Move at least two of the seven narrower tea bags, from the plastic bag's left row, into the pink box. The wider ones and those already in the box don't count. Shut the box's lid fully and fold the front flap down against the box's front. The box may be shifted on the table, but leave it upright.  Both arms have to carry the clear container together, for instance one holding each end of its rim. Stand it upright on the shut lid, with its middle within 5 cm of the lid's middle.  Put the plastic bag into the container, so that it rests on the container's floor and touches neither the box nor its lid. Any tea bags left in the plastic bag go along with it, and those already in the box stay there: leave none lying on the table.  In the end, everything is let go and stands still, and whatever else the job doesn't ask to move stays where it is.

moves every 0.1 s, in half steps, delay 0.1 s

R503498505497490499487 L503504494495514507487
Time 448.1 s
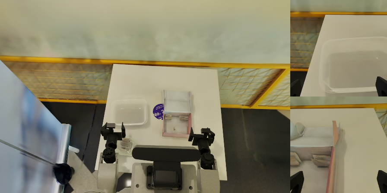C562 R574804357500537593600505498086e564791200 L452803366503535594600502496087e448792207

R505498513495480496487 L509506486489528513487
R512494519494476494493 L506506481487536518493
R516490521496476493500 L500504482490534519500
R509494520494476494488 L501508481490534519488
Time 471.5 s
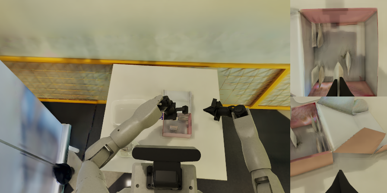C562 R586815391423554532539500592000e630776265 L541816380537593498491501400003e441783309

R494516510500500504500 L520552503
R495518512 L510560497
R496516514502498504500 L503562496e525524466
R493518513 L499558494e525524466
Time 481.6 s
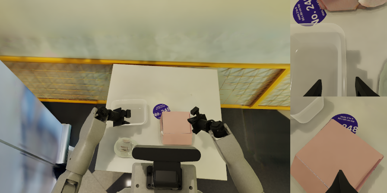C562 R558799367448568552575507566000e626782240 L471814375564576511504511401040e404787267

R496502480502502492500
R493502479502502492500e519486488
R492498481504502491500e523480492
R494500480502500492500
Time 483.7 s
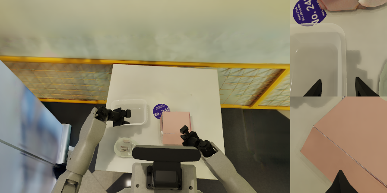C562 R547821346456573552576499565000e628778226 L471814375564576511504511401040e404787267

R489566479e500498496
R496572493e503500505
R504562498
R509550522
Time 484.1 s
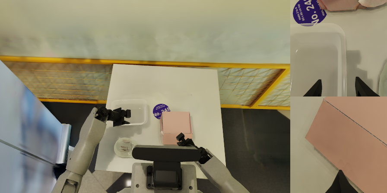C562 R546834343456574551576501565000e626779225 L471814375564576511504511401040e404787267

R504550534
R501546545
R500538547
R498522548
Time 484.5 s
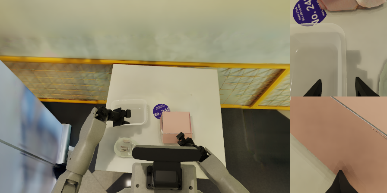C562 R547843349456574551576500565000e624781229 L471814375564576511504511401040e404787267

R499510546
R499502537
R499498532
R500498521e503500523
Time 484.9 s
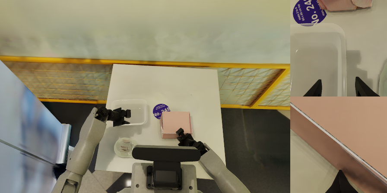C562 R547844356456573552576500565000e622783234 L471814375564576511504511401040e404787267

R498498510e506498515
R498486479498500501514
R503472455498500501508
R508438455498498501500
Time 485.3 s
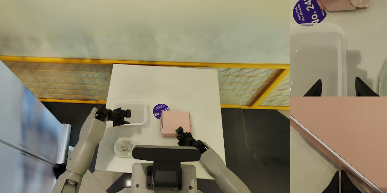C562 R546840353456573551576501565008e625781233 L471814375564576511504511401040e404787267

R514416466501496502500
R520394487504496503513
R522388499505496502513
R520392494503494501509
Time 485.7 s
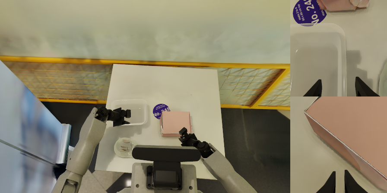C562 R550819351454572552575500566018e632775230 L471814375564576511504511401040e404787267

R515394490502494504500
R517396489502494504500
R518394491e556446516
R510438493e542458516
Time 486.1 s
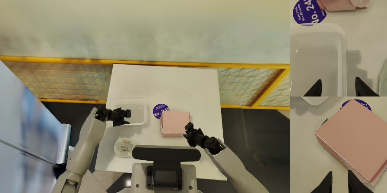C562 R553799349450570552573501569019e639768231 L471814375564576511504511401040e404787267

R505480497
R502502504
hold
hold
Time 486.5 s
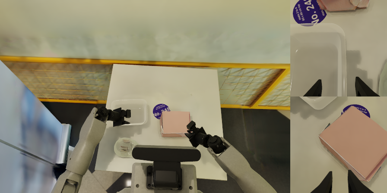C562 R553797348450570551572500569019e642766233 L471814375564576511504511401040e404787267

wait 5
R480506522499496498508
R462510543496492497508
R448506564497490499505e481528601
R465494557502492499500e495510584
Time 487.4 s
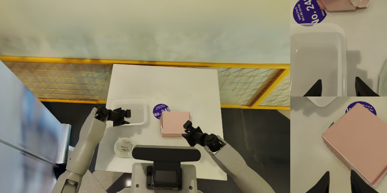C562 R548801352449572547570502572026e641768239 L471814375564576511504511401040e404787267

R460498562499492498500e493508594
R455504565498490496500e483510600
R448504573498490496500e474514609
R457498559499492498500e481506587
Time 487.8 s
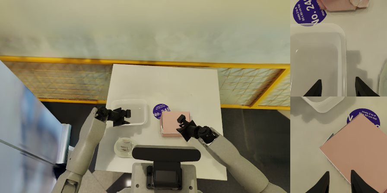C562 R540803361448574543565502576026e638770255 L471814375564576511504511401040e404787267

R453500561497490499516e477506594
R451502566496490497516
R448502573498490496510e466502602
R459494556499494498500e480494578
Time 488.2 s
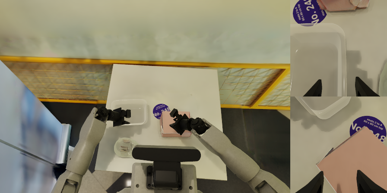C562 R531806370447576537561504580041e633771270 L471814375564576511504511401040e404787267

R459496551499492498500e480488578
R459500560499492498500
R457502568498492496500
R463494545500494500500
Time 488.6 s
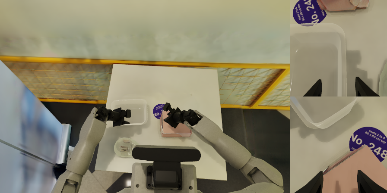C562 R525808379447578532557505582041e629770282 L471814375564576511504511401040e404787267

R461496541500492500500e481478567
R459508547496490497500e478472575
R452512564495490496500e465468591
R464490564e470474572
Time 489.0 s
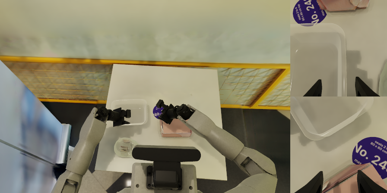C562 R518812385447581526552506585041e624768294 L471814375564576511504511401040e404787267

R454484558501492502500
R451496553497490499500
R455514560495492496500
R461500541497494499500e468474555
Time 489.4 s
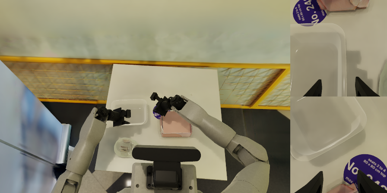C562 R509813395446582522547508588041e616764307 L471814375564576511504511401040e404787267

R459494542500494500500e467466558
R459498551497492499500
R463504567498494496500
R460494544500492500500
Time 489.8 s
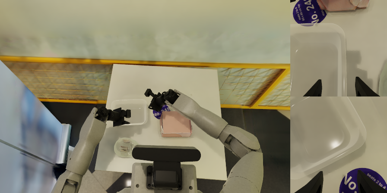C562 R501815405447583517543509590041e607759318 L471814375564576511504511401040e404787267

R461494530500492500500
R469502528
R478508532499498498500e471472536
R479502525498496501500e478468535
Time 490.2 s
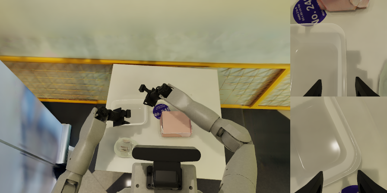C562 R495816408446583514539510591041e600756324 L471814375564576511504511401040e404787267

R484492525
R485484528503498501500
R485494515
R488502511499496498500
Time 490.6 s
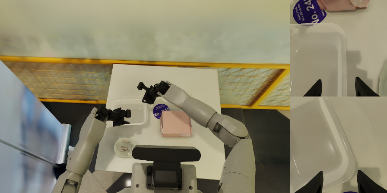C562 R493815413446583513538510592041e597752329 L471814375564576511504511401040e404787267

R488504511e484482517
R489502513e487480518
R490490512
R495486512
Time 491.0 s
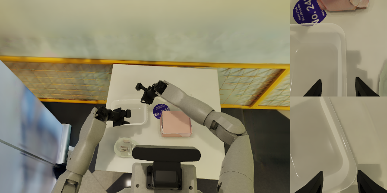C562 R491817413447584511536511593041e594751331 L471814375564576511504511401040e404787267

R499494503
hold
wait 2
R502524504 L502530499
R506552508 L502560499500502500500
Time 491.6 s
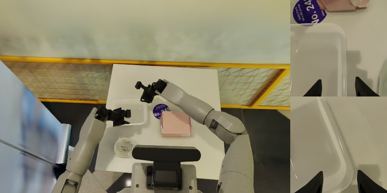C562 R491818416446583512536510593041e593751331 L471816376564576512504513401040e405787266

R508556502 L502562495
R502560492 L502560492
R499554494 L501556497
R497550499 L500556500
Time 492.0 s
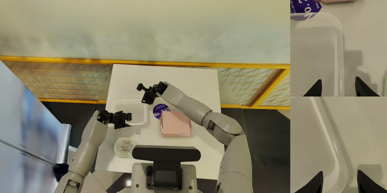C562 R492828416446584512537510592041e590753330 L471828375564576511503512401040e407789265

R498550496 L501554497
R500534496498500501460 L501532497498502501460
R499516494497500499460 L499514498498502501460
R504512495499500498472 L498502501500500500475
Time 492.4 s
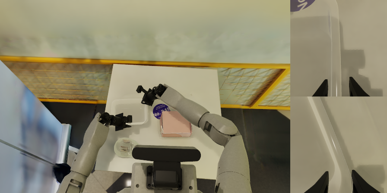C562 R491832416446583512538511592023e588755330 L471833375564576511503512401012e408789265

R501510493500498500477 L500500496498502501490
R501510493500498500478 L500502496498502501490
R501512493499498498478 L500502496497500499490
R501496493 L500486496
R503480494 L498472496
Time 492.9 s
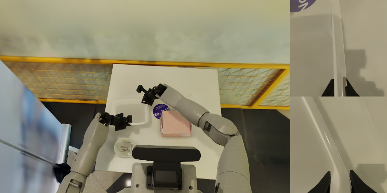C562 R492832416446583511537512592023e588754330 L471833375564576511503512401011e408789265

R503446496 L499442498
R497414504 L501416502
R493428508 L498434510
R496458514 L496466514506500499490
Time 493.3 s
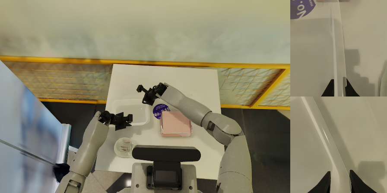C562 R492823415447584511537512592023e591753330 L472822374564576509503510401011e407789265

R499486507 L500492504
L500496500
L498496501
R497496499 L499496503
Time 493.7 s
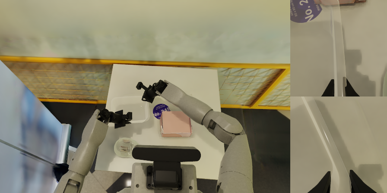C562 R492821416447584511537511592023e592751331 L472821375564576510503511401011e406788266

R497496499
R497496499
R498496501
R497496499
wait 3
R512462496 L514466497
R526428493 L526430493
R552416486501504502490 L545418492502506499491
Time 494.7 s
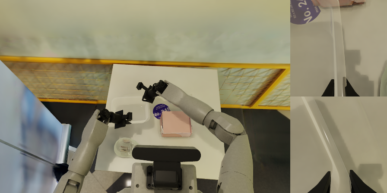C562 R496815414448584511538511592023e599749329 L475814373564576509502510400011e406787268

R571420485504510503490 L555424493504512500491
R579456474501516502490 L556454491500516500491
R580492467498518501490 L551484485498518501491
R580510467497518499490e574496456 L545496487498518501491e500492530
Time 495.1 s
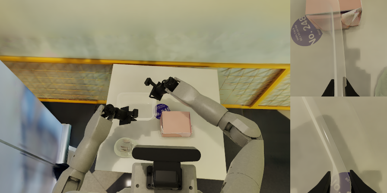C562 R510805410448583518547511587023e613747324 L485806371565576503491512401011e406787273

R555512475497510499490e551484477 L529500491498510501491e492490523
R552500479499510498490 L531494495500512500491
R555488484504514498490 L533490498503514501491
R568494475502518499490 L542492494501516502491
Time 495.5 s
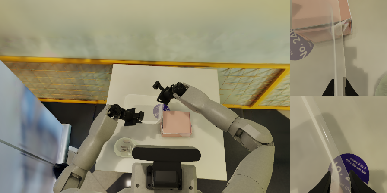C562 R520804406450583523555510583022e623746317 L492805370565576498482513402011e407786277

R551510473498512501490e548484470 L533502489498512501491
R553514472497512499490e549478472 L534506491498512501491e501492527
R565500477501514497490 L541498496500514500491e499486537
R572486478502518499490 L544488502503516501491
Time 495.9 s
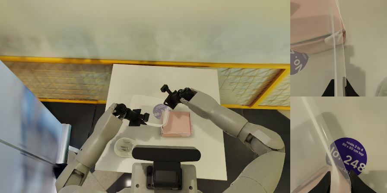C562 R530807401453584526562511578022e631745311 L499806367565576491474511404011e408786281

R543494479501512502490 L527492499500512500491
R549508474497512499490e540476472 L532500497498512501491
R563510469498516496490e548468466 L539504493498514501491e510490536
R574498468499516498490 L549498494501516502491e510486545
